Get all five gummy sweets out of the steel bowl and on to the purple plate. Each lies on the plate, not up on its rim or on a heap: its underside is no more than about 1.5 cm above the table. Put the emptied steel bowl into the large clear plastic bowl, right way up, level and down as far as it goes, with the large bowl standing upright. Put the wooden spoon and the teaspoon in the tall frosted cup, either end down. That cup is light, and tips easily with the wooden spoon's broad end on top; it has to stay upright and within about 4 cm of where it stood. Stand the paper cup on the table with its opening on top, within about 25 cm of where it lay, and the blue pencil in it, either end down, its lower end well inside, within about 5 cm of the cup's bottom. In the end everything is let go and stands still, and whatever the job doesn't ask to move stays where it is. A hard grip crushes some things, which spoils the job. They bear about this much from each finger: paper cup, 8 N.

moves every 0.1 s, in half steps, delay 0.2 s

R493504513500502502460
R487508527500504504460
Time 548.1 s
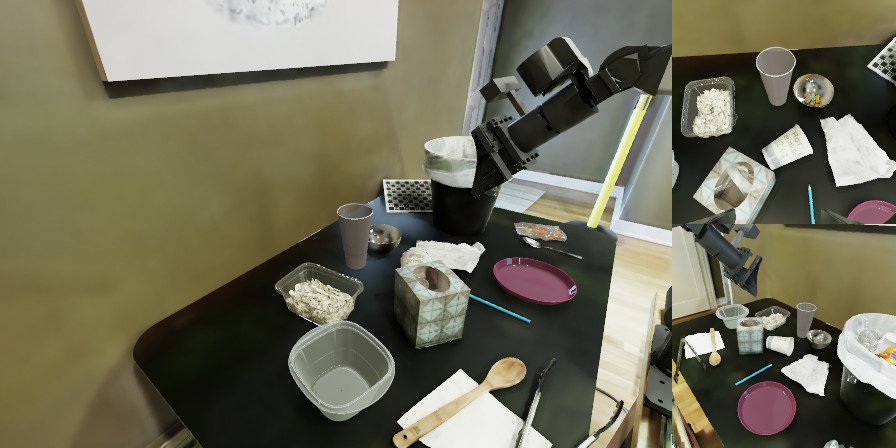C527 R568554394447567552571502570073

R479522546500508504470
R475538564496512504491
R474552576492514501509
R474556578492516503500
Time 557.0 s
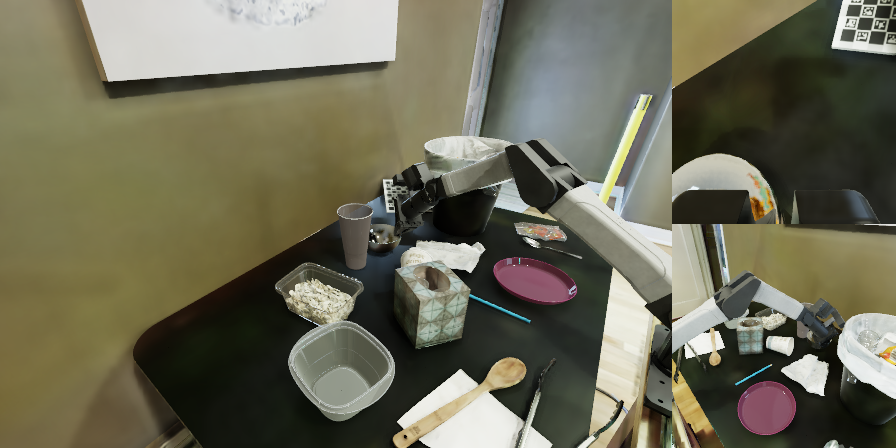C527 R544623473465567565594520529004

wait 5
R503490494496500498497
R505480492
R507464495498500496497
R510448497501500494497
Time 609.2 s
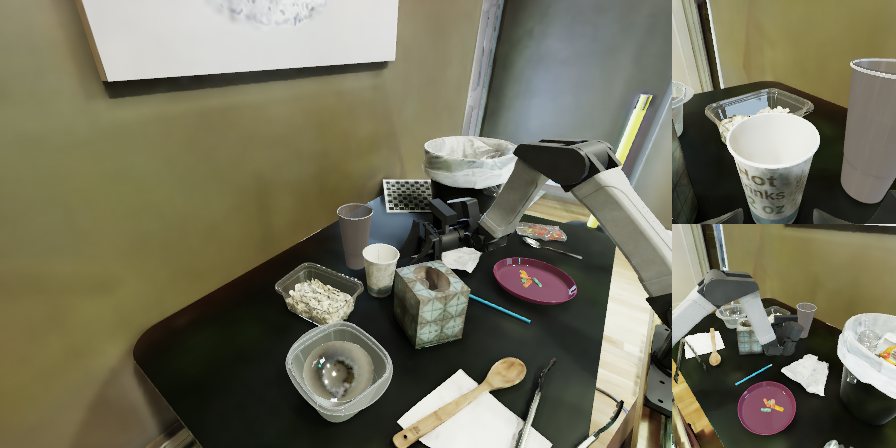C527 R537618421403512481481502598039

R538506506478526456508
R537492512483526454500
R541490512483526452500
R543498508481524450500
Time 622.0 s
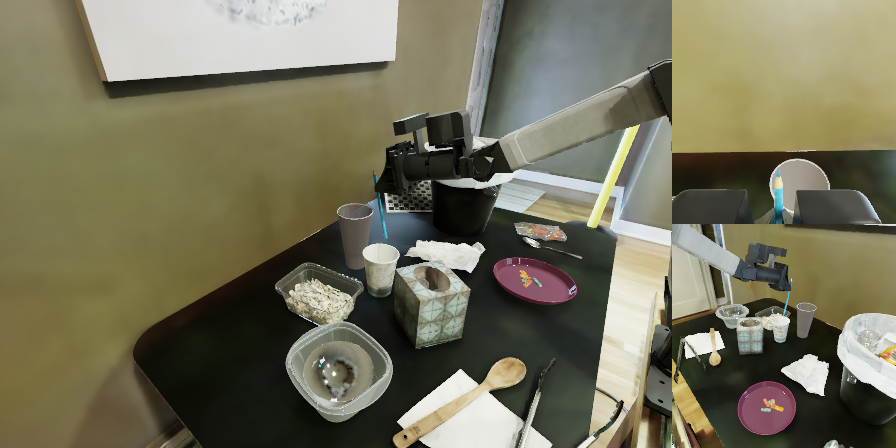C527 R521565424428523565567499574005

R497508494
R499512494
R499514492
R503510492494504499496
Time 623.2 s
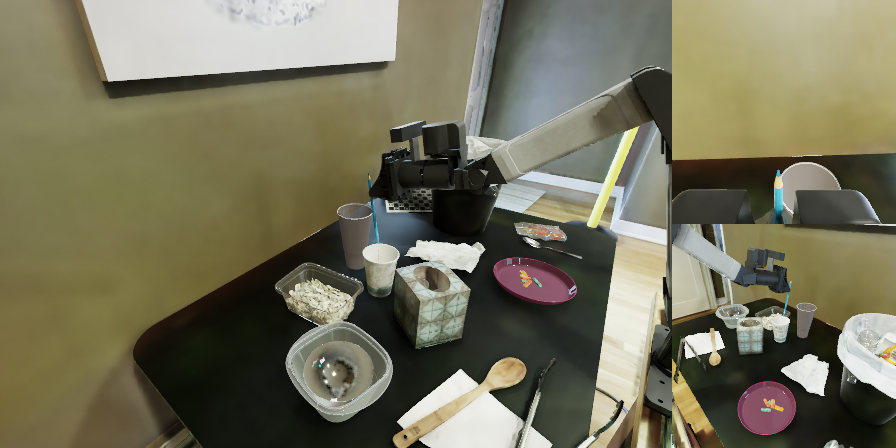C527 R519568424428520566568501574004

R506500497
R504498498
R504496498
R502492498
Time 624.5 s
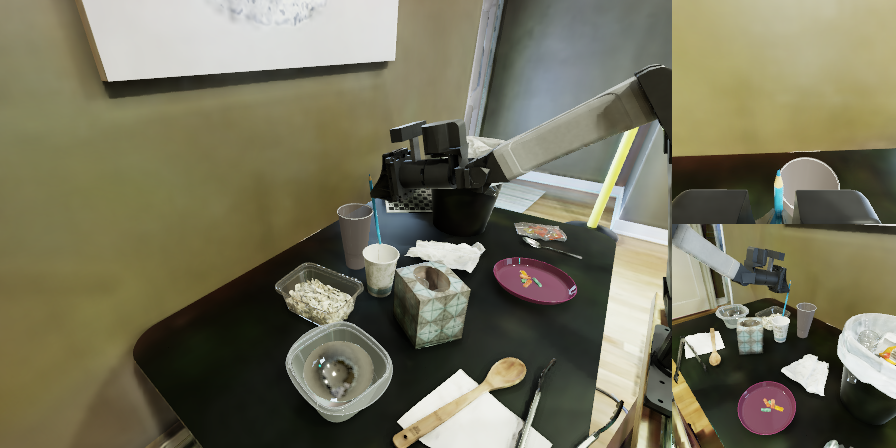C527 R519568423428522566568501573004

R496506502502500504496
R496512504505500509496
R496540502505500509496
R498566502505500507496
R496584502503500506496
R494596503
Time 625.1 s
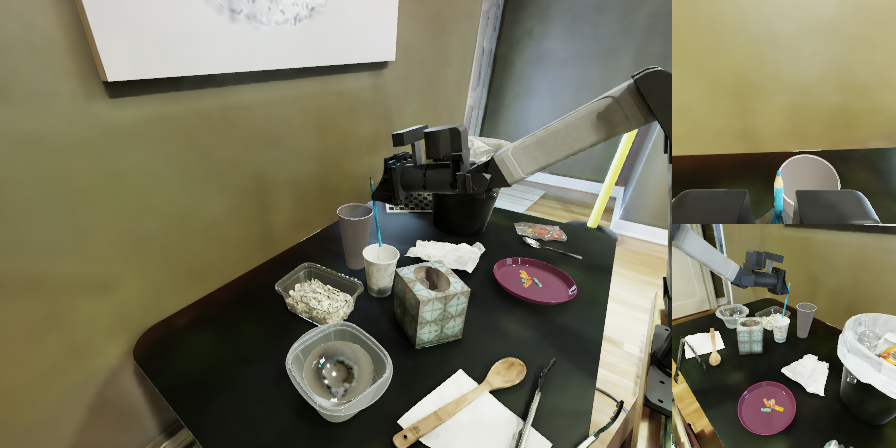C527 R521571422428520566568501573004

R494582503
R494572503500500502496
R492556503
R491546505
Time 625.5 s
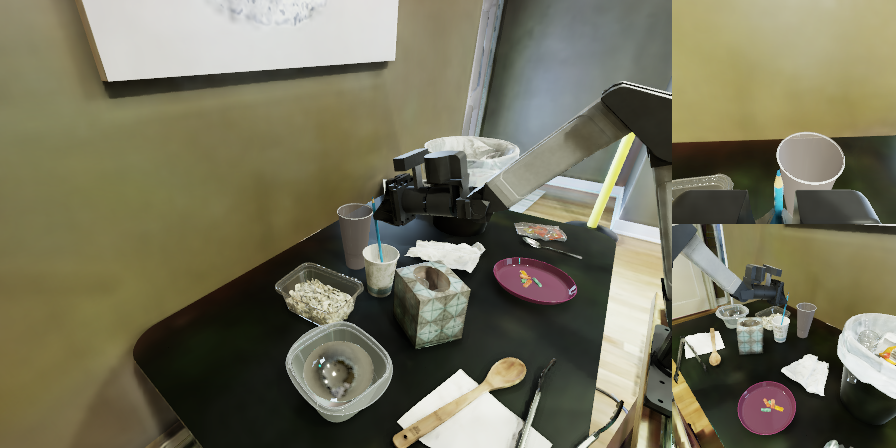C527 R521583421428522566568501573004

R494554503
R496558502
R496556502
R496548500
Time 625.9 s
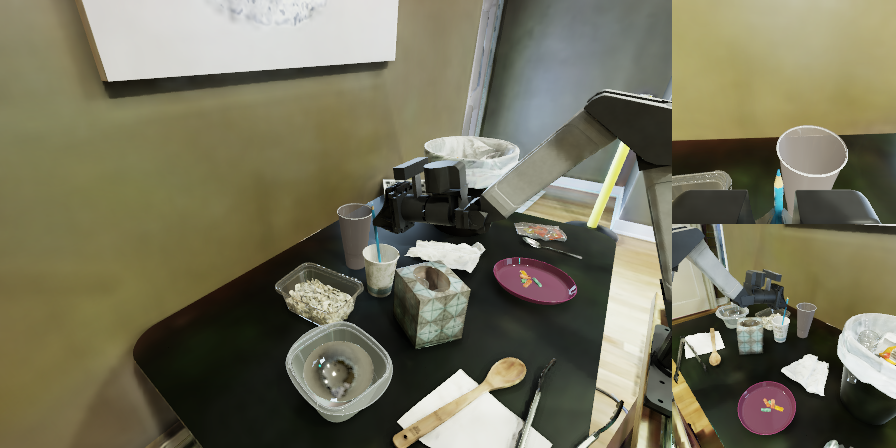C527 R521587422428520567568501573004

R496544500500500500496
R498542500
R498544500498500498496
R498550498
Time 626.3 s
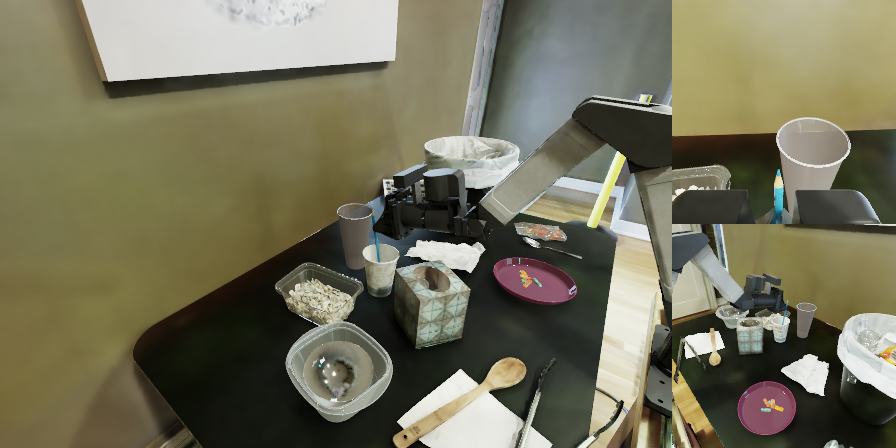C527 R521589422428520567568501573004

R500552498
R500546498
R500542498
R498534500
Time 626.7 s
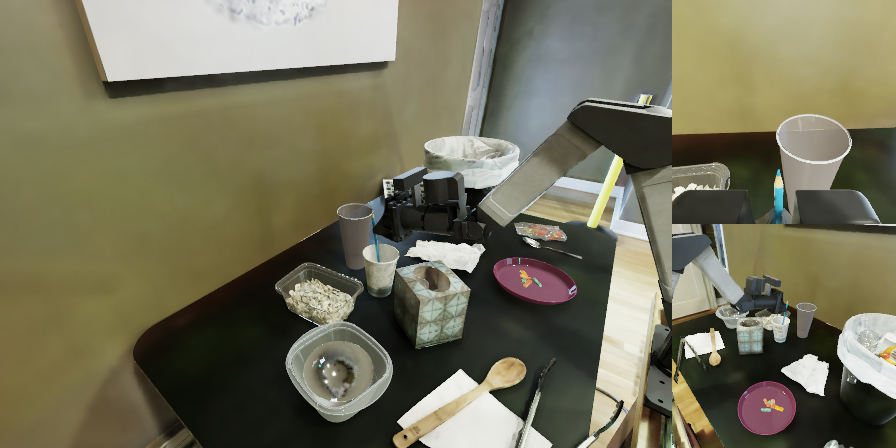C527 R521592421428521566568501573004

R496534500
R496534500
R498534500
R498530498
R500516498
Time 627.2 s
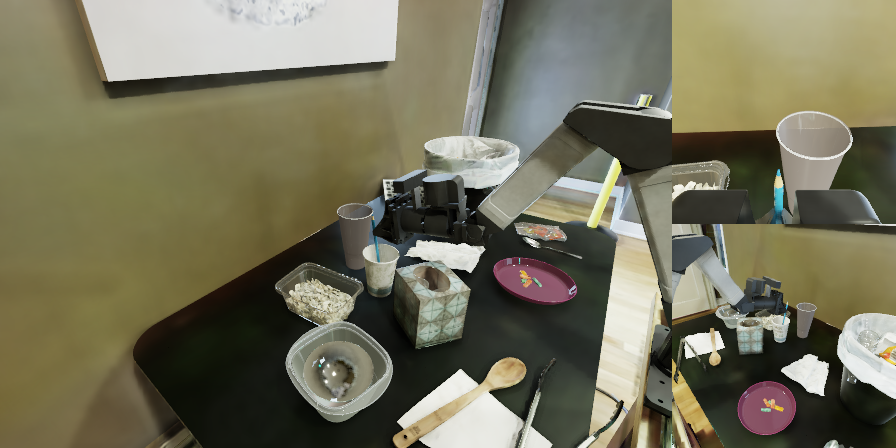C527 R521594422428521566568501573004

hold
R498494502
R498496502
hold
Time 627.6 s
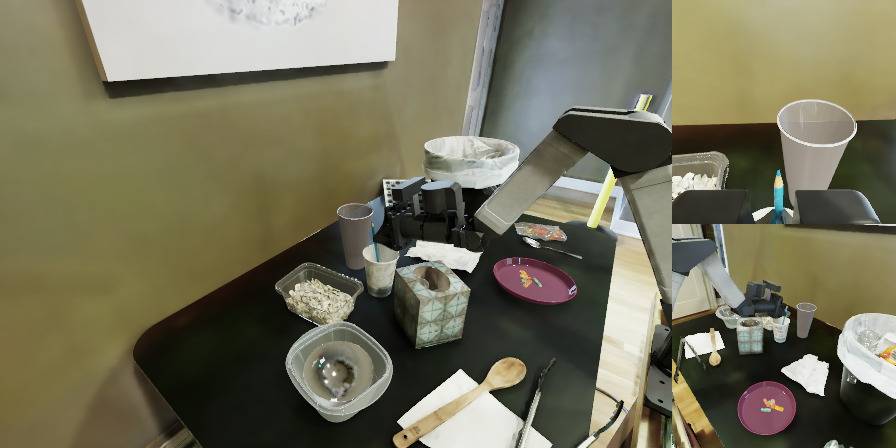C527 R521596421428521566568501573004

hold
hold
R500502500498500498517
R500502500498500498517
R500502500498500498515
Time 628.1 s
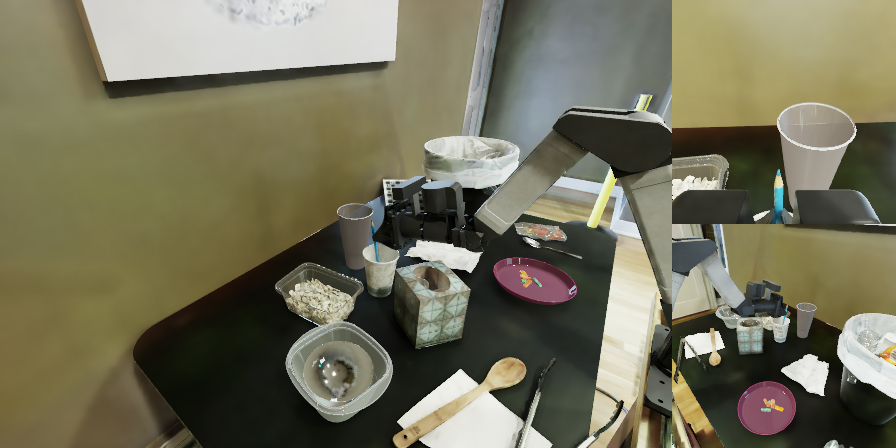C527 R521596421428521566568501573005

hold
hold
hold
hold
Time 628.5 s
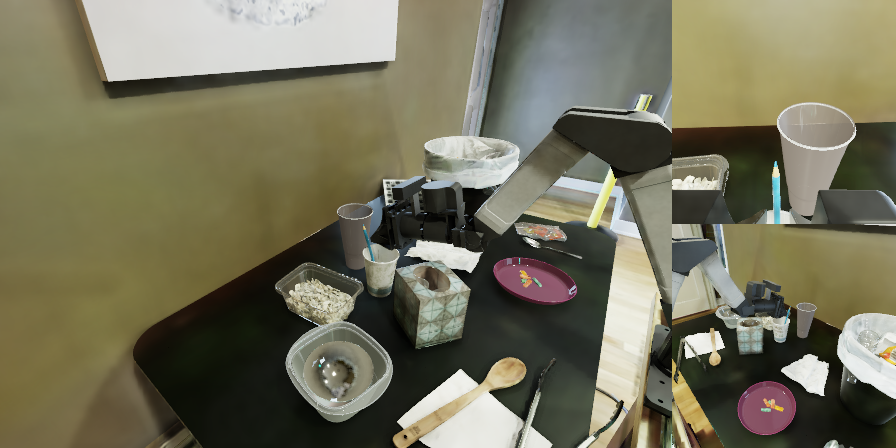C527 R521596421428521566568501573019

hold
hold
hold
R505488494
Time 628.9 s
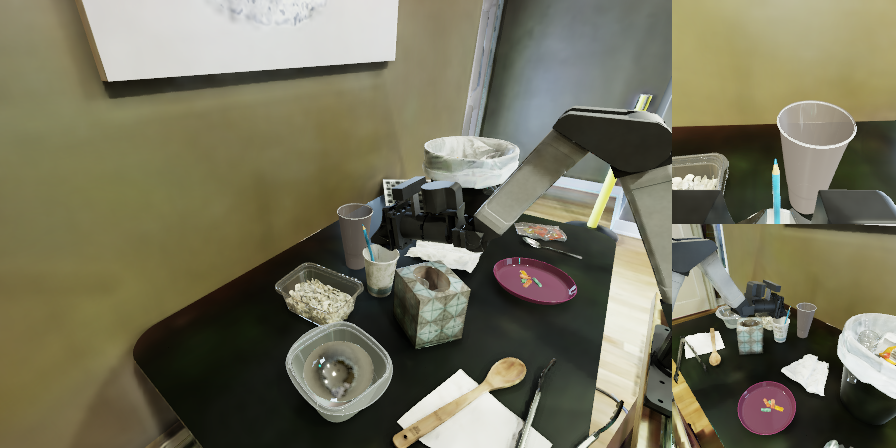C527 R521597421428522566568501573019

R511478489
R522466480
R531452471500500500500
R542434462
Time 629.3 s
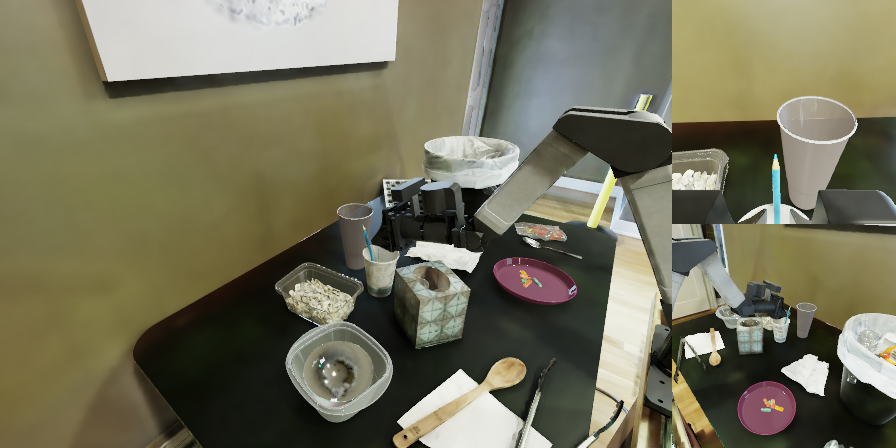C527 R522598420429524566568500573019

R544422460500502504500
R558428462491508509500
R568440467483512512500
R584466482474520515500
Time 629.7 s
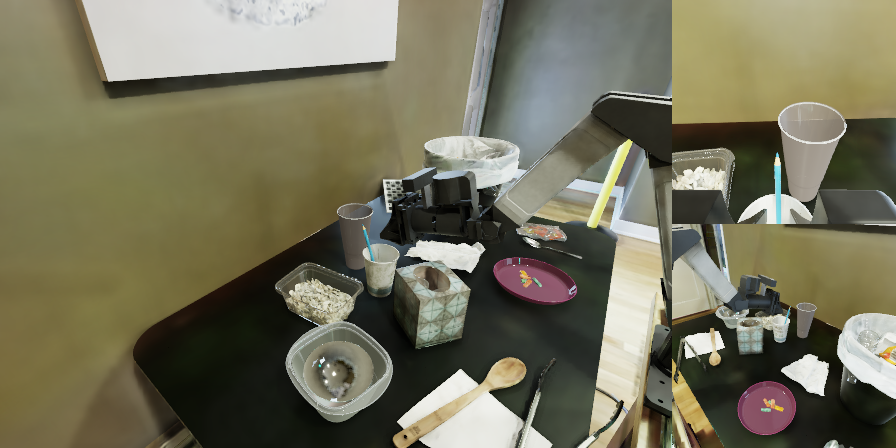C527 R528587415429523566568502573019

R595488500468528517500
R603510516462534516500
R608520523460538518500
R604522521460538520500
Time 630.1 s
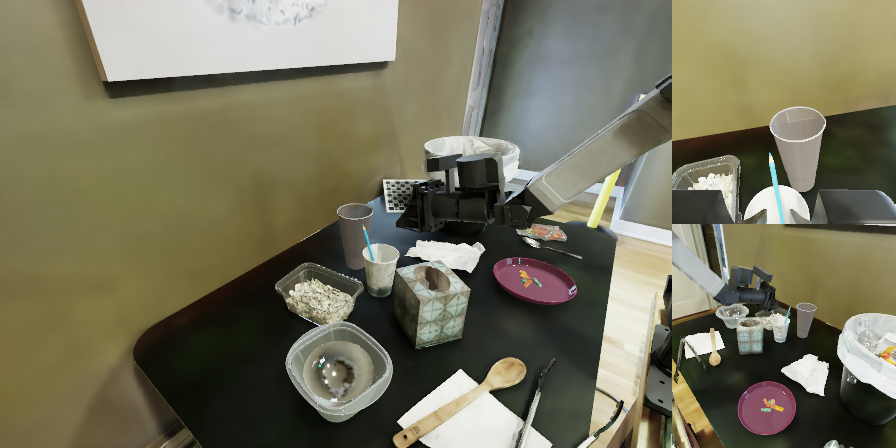C527 R538582414434526570575517564019

R601522516460536522500
R597520518462536522500
R595520516462536522500
R593520511461534524500
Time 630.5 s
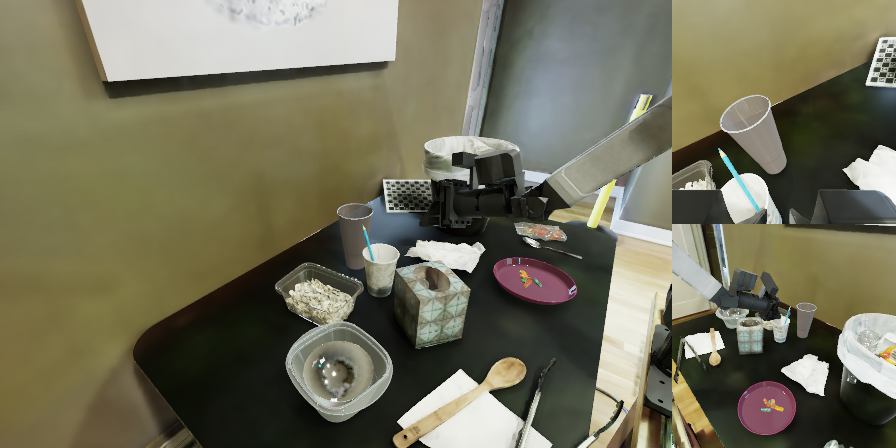C527 R553586419446535577584535543019

R592520509461534524500
R590522507461532524500
R586522503459530526500
R584522501459530526500
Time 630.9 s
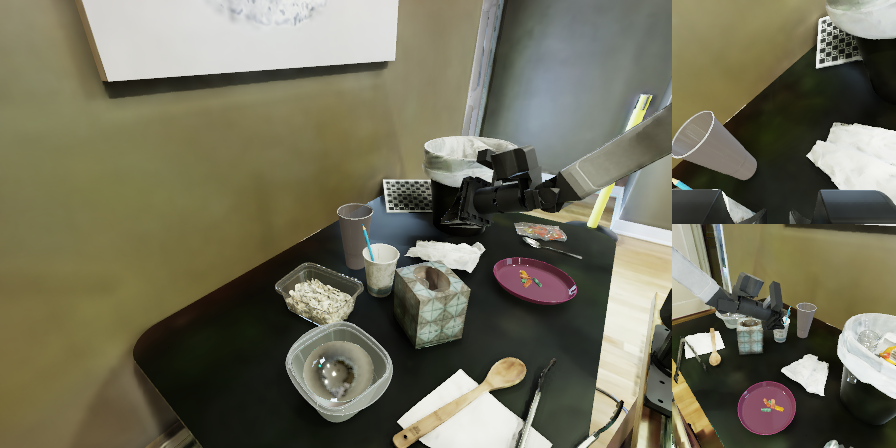C527 R568589425460544581586548516019

R582518500461530526500
R578514502463530528500
R574506505465530529500
R571500511469530531500
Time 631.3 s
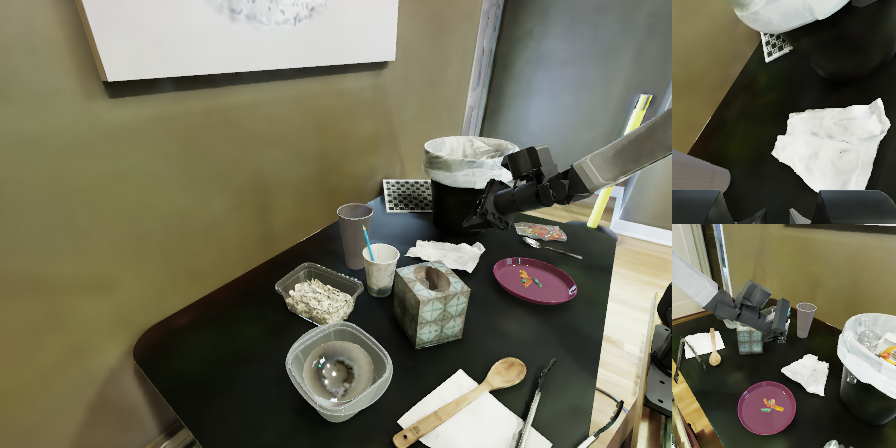C527 R583594427472557577582556488019

R569496517471530531500
R569502517469530531500
R569512513467530531500
R569522511465532531500
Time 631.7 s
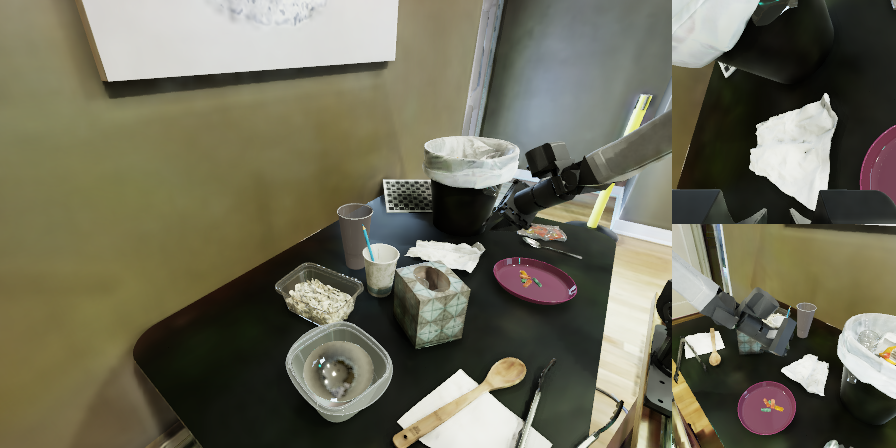C527 R597595431480565574570562464019

R570526505463532530500
R570524505465532531500
R572520507467532531500
R571520509467534531500
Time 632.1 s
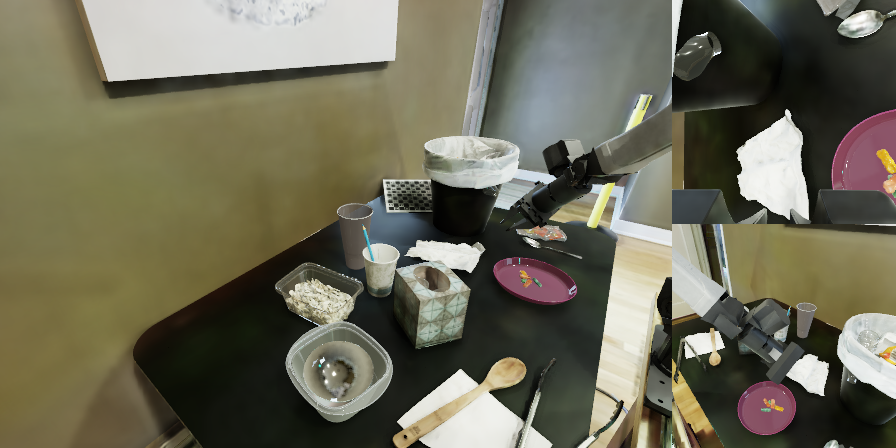C527 R610598434486574565553562441019

R570520507467534531500
R570520507467534533500
R570520505467534533500
R570522505467536533500
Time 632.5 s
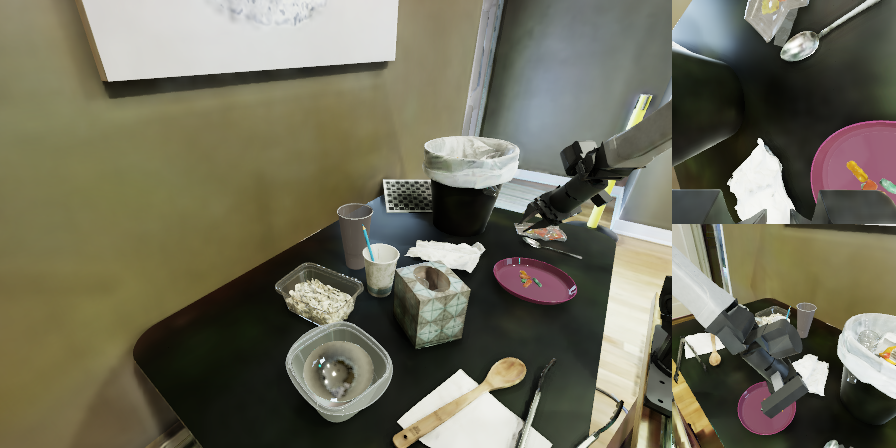C527 R624601438490582556532556423019

R568522503469536533500
R566522503469538533500
R568522503469538533500
R568520505469540533500
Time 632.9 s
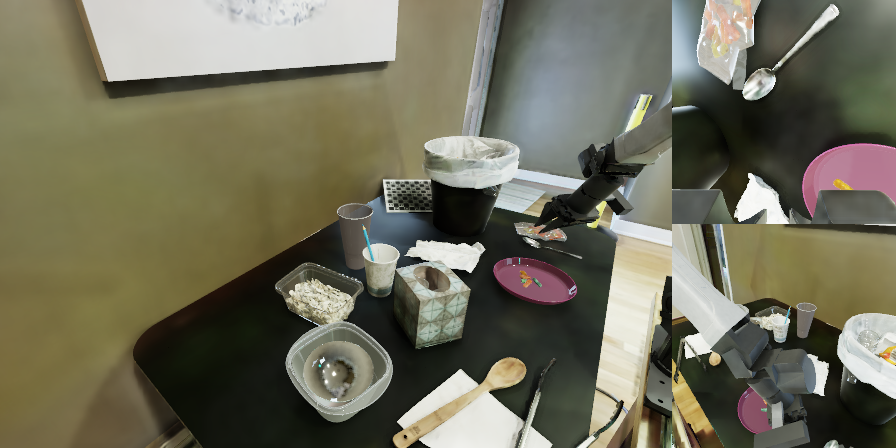C527 R637605441490589544508545411019

R568520505471540533500
R568520505471542533500
R566520505471542533500
R566520505472544535500
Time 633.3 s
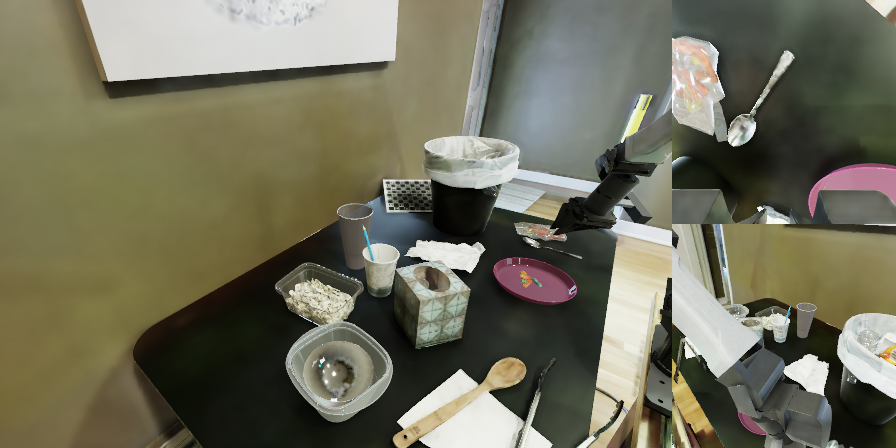C527 R650608444488593533484531406019

R566520505474544536500
R562520502476544534500
R556520502479540532500
R540516498483532528500
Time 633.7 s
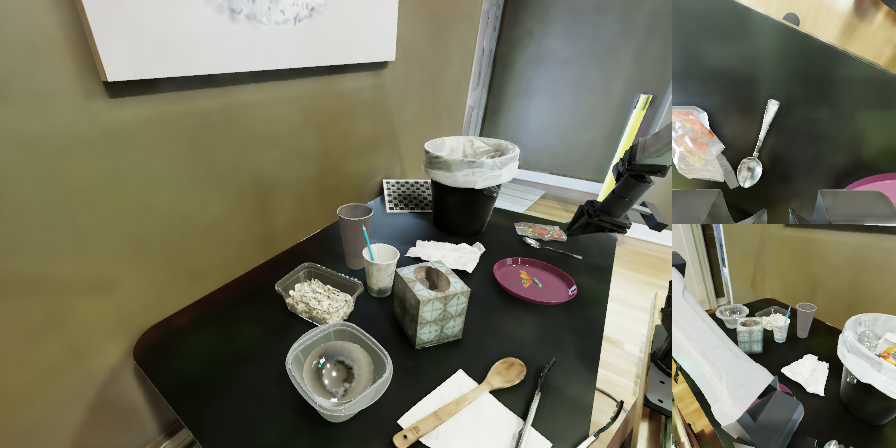C527 R663612447483595525460517410019

R530516499488526523500
R522516500492520519500
R520516502496518516500
R520516504499514514500
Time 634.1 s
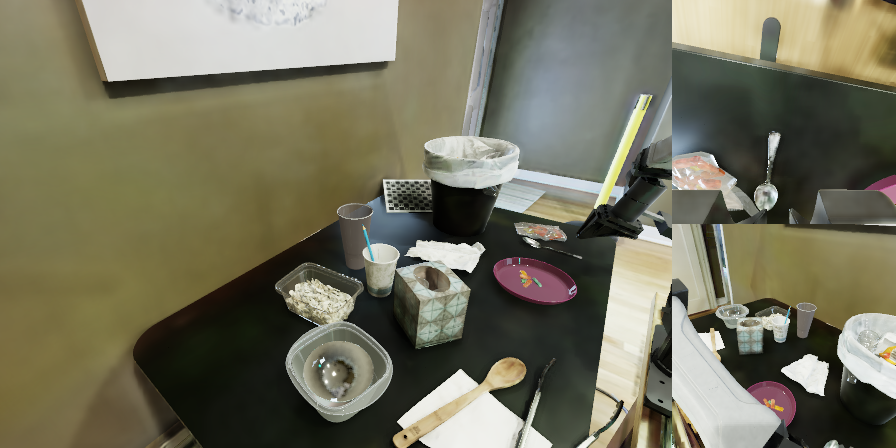C527 R670615447479596520447506415019

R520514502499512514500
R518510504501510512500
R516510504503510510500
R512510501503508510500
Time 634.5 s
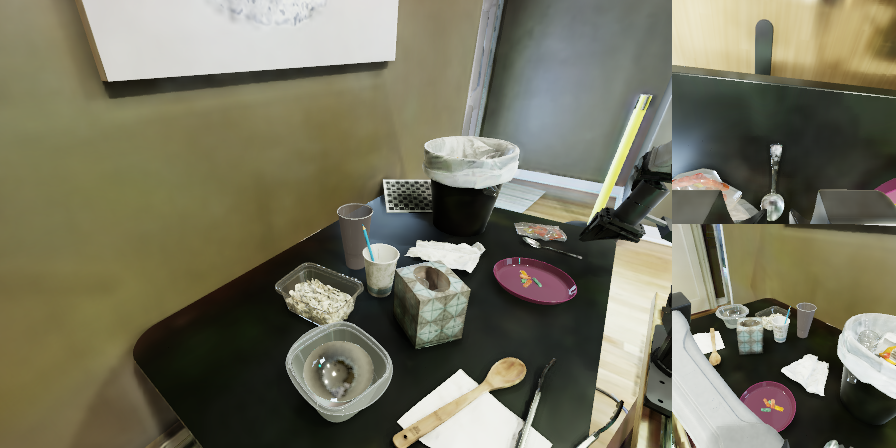C527 R672617448478596518443502418019

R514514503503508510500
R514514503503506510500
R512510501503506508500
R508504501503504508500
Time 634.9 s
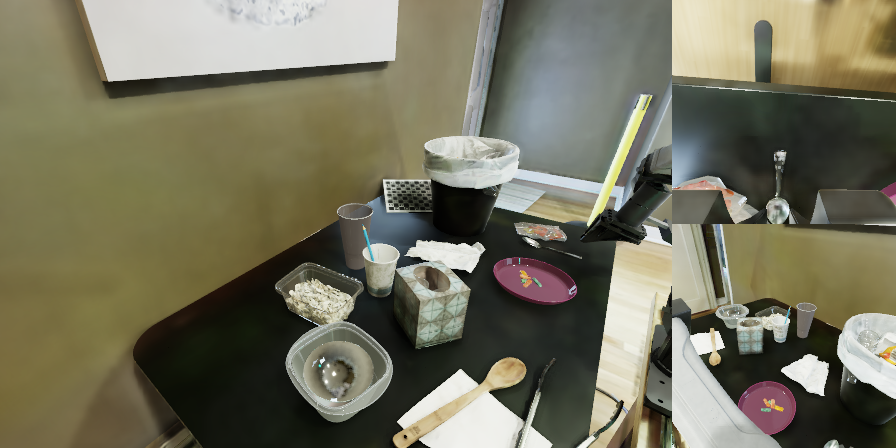C527 R674618448477596518441501420019

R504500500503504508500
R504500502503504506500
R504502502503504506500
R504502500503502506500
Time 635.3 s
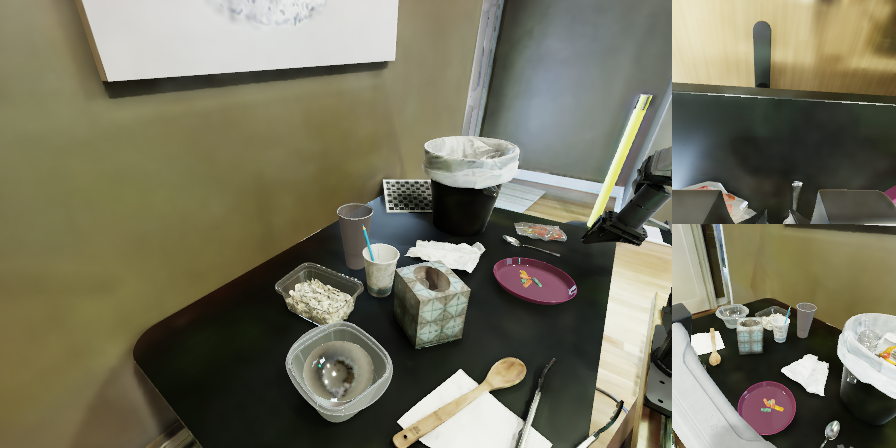C527 R674619448476595518440500420019

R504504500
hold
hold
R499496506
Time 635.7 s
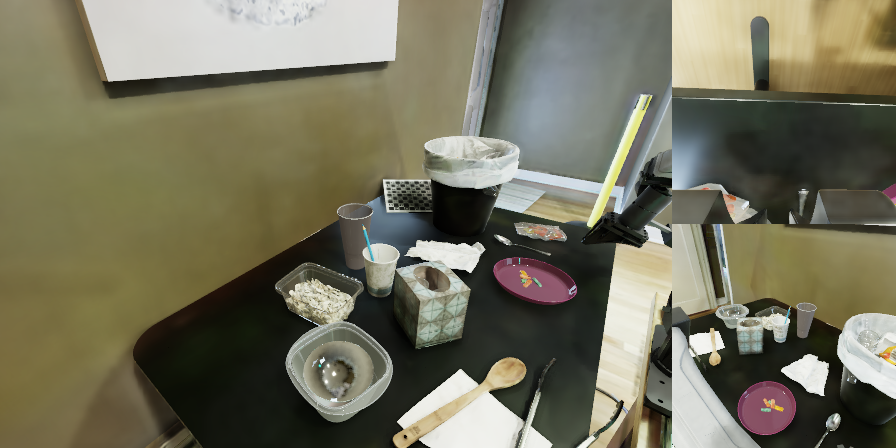C527 R675619448474595519438499421019

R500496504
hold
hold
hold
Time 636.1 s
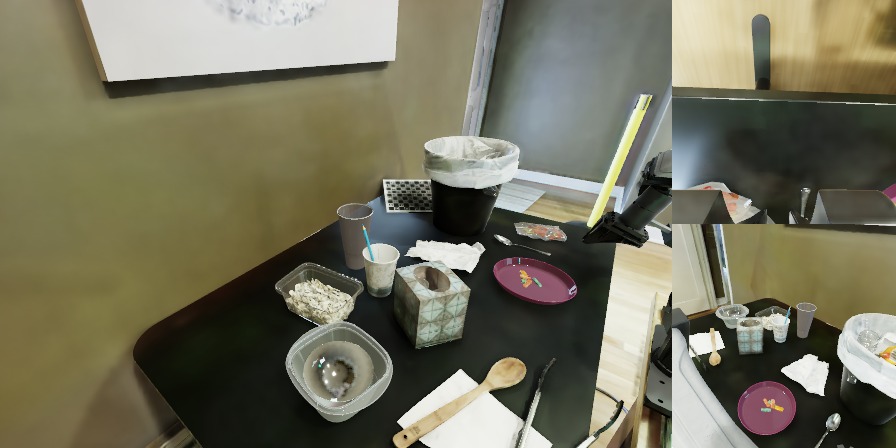C527 R675619448474594520438500421019

R489502507502502498513
R480504514502504496513
R460508520502506496507
R439504526504506496500
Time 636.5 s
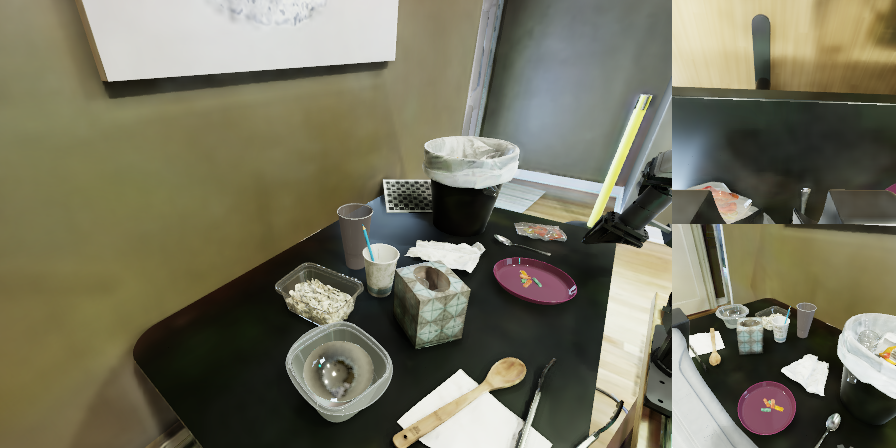C527 R675620448474594520438499422035

R424496533507504495500
R426480539511504493500
R439472546515504489500
R455472550519504488500
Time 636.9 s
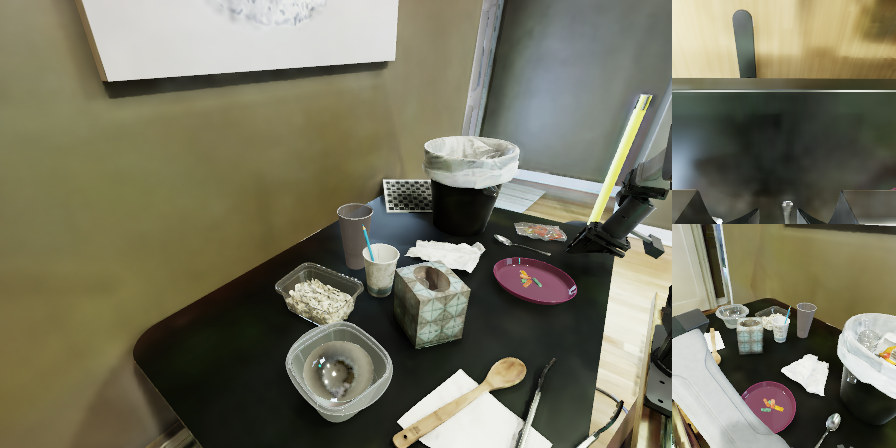C527 R661627448470594514439492421033

R474472542517506490500
R489486531515506491500
R499494526513506491500
R504498522511504491500
